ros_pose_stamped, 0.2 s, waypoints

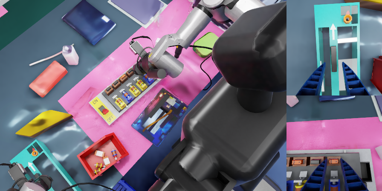R 437 -61 97, 55 -3 -84, -6 -100 0, 30. L 349 570 135, 34 -2 -94, -6 -100 0, 38. Camera 62 298 1150, 23 -24 -94, -73 -69 0
right_pose: {position: {x: 0.4369, y: -0.0612, z: 0.0965}, orientation: {x: 0.958, y: -0.029, z: 0.286, w: 0.007}}
right_gripper: {position: 0.0303}
left_pose: {position: {x: 0.3485, y: 0.5702, z: 0.1351}, orientation: {x: 0.984, y: -0.029, z: 0.173, w: 0.004}}
left_gripper: {position: 0.0379}

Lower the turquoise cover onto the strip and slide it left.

right_pose: {position: {x: 0.4331, y: -0.0604, z: 0.1075}, orientation: {x: 0.958, y: -0.029, z: 0.285, w: 0.006}}
right_gripper: {position: 0.0300}
left_pose: {position: {x: 0.3486, y: 0.5700, z: 0.1353}, orientation: {x: 0.984, y: -0.029, z: 0.173, w: 0.004}}
left_gripper: {position: 0.0381}
